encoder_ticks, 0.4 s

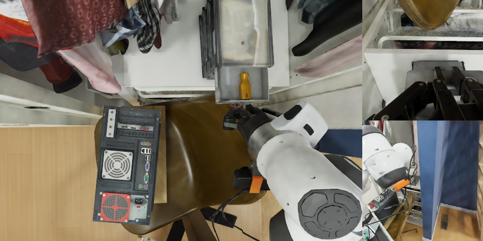R joints -76 50 82 -146 -98 143 57, 482 151 122, 39 15 -91, -40 91 -2, 21. Camera 372 317 731, 5 -7 -100, 37 -93 8
1185,2620,2979,389,928,3680,2696,21

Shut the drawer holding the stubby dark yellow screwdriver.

1276,2661,2918,469,840,3699,2750,20
